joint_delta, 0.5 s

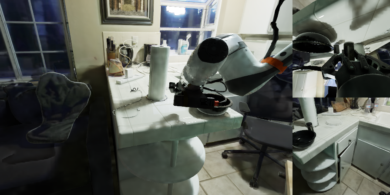R joints -18 -3 26 -136 -74 137 120, 580 -37 93, 49 -61 -62, 81 58 8, 43. Camera 295 575 341, 58 -72 -38, -78 -63 1

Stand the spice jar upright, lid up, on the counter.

R538600528528342381604460
